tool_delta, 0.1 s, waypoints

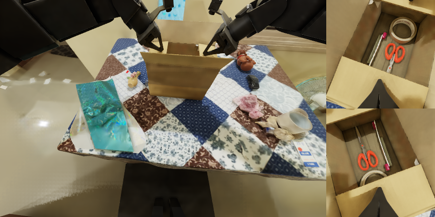R 159 224 363, -52 82 25, 45 1 89, 0. L -8 224 386, 56 82 13, 23 0 -97, 0. Base. Camera 435, 0 87 50, 100 -1 0

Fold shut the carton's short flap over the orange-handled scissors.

R498499498500498500500 L500500500499499499500 B500500500
